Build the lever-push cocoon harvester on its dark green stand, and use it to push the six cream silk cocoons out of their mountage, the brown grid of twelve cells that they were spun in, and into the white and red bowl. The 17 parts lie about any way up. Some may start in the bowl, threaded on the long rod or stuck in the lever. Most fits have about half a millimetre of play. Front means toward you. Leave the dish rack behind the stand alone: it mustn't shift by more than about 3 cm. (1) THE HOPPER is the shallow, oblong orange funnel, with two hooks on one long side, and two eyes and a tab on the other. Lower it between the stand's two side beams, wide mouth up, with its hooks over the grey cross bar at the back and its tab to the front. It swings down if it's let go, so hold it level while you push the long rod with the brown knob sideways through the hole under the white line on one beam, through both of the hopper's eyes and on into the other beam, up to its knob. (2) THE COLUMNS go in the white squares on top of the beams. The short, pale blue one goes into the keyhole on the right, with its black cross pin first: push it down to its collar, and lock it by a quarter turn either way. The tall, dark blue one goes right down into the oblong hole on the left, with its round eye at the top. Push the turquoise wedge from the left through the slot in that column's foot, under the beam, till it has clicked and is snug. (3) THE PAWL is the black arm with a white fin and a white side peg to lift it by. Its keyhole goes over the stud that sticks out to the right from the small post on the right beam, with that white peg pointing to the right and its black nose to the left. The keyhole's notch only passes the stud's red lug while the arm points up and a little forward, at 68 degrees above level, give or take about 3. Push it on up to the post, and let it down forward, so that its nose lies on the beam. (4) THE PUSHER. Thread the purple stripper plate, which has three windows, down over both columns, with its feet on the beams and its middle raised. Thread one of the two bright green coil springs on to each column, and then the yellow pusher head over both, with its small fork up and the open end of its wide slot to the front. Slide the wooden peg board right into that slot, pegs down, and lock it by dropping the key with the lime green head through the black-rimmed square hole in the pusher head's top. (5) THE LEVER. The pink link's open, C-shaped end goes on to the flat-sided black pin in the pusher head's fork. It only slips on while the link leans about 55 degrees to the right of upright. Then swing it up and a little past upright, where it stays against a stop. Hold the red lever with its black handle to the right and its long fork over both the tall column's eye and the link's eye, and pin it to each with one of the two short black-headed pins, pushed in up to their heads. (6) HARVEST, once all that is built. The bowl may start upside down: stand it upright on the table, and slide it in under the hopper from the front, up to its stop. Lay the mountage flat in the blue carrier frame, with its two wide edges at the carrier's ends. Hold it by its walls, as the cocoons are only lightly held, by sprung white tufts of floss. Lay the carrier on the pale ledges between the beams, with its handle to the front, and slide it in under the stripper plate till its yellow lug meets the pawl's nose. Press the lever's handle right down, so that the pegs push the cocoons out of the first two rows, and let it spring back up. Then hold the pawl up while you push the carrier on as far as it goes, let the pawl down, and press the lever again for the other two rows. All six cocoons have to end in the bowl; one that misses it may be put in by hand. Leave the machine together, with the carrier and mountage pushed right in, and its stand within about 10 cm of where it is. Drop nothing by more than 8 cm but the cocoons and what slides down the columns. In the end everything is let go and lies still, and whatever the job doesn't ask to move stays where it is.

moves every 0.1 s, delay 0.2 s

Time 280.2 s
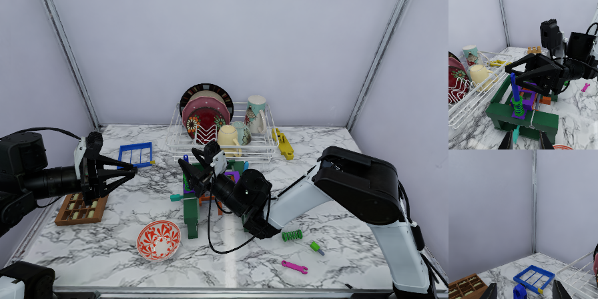C539 R477612365423472558561499580046 L450603347589518543542506410024

R528417493503502494500
R523434496503502494500
R526457499500503484500
R523493501497503474500
